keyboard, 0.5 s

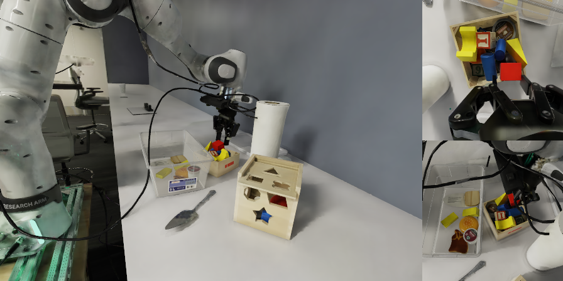R 61 282 807, -10 99 -3, -58 -3 81, 50. Camera 374, 2 33 94, 100 -5 0

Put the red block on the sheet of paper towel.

> a2 f3 s1
